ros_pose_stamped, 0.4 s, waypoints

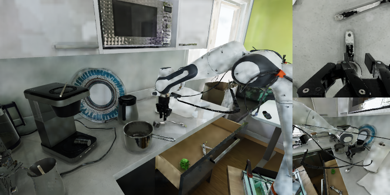R 587 -295 62, 0 1 -100, -86 51 0, 37. Camera 327 536 547, 40 -85 -36, -91 -42 0
pose: {position: {x: 0.5873, y: -0.2951, z: 0.0624}, orientation: {x: -0.495, y: 0.869, z: 0.004, w: 0.003}}
gripper: {position: 0.0366}

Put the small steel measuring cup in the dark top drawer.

pose: {position: {x: 0.5953, y: -0.2983, z: 0.0598}, orientation: {x: -0.509, y: 0.861, z: -0.001, w: 0.000}}
